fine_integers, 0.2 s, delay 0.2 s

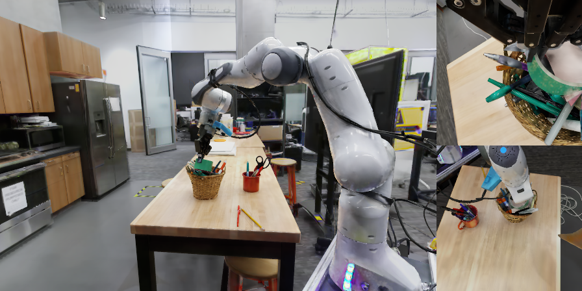R 627 -51 172, -9 41 -91, 21 -88 -42, 6. Camera -57 654 419, 62 -76 -18, -77 -63 -1
62726,-5107,17169,-26906,-3089,551,573

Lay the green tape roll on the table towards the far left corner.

62507,-5097,23243,-26904,-3123,660,26
